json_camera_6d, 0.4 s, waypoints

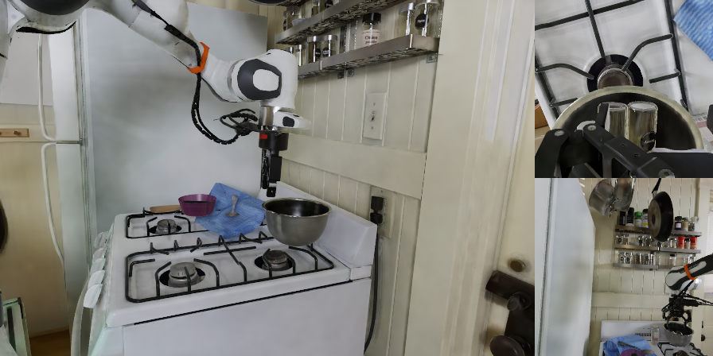R 2 39 842, -10 98 17, -13 -18 97, 87. Camera 361, 4 -98 -18
{"arm": {"position": [0.002, 0.039, 0.842], "rotation": [-0.986, -0.076, -0.150, -0.134, -0.184, 0.974], "gripper": 0.087}}

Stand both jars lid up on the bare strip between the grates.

{"arm": {"position": [0.052, 0.111, 0.833], "rotation": [-0.912, -0.346, -0.222, -0.145, -0.234, 0.961], "gripper": 0.087}}
